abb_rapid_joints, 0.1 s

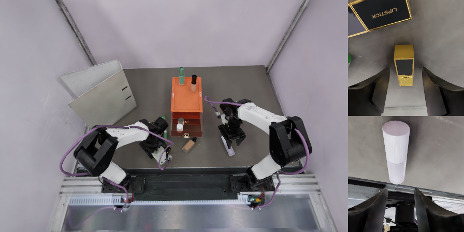R joints 20 90 56 -62 1 2, 180 -237 62, -13 -4 -99, 32 -95 0, 41. L joints -40 88 43 -45 -1 100, 202 185 16, 0 1 -100, -64 77 1, 49. Camera -155 30 924, 51 3 -86, -1 -100 -4
T_ROB_R: MoveAbsJ [20.3,90.2,55.6,-62.3,0.8,2.1], vmax, fine, tool0;
T_ROB_R: g_MoveTo 40.7;
T_ROB_L: MoveAbsJ [-40.2,87.8,42.6,-44.8,-0.7,100.1], vmax, fine, tool0;
T_ROB_L: g_MoveTo 49.4;

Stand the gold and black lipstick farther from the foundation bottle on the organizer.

T_ROB_R: g_MoveTo 40.8;
T_ROB_L: MoveAbsJ [-40.2,87.9,42.6,-44.6,-0.7,100.1], vmax, fine, tool0;
T_ROB_L: g_MoveTo 49.8;
